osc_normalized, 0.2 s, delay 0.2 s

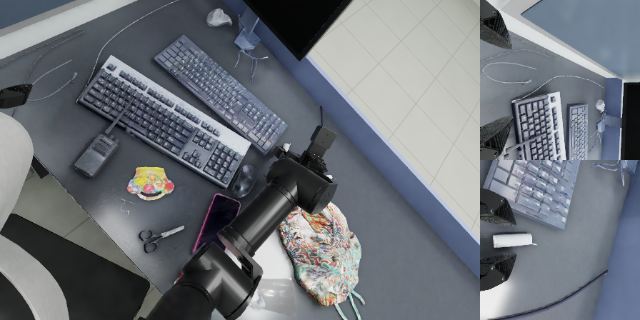R 652 -418 23, 64 7 -77, 10 -99 0, 39. L 380 229 173, 81 -12 -58, -14 -99 0, 92. Camera 113 -159 848, 46 -15 -88, 39 -85 35

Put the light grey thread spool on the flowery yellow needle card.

[0.004, 0.005, -0.016, 0.000, 0.000, 0.000, 0.19, 0.000, 0.000, 0.000, 0.000, 0.000, 0.000, -1.00]
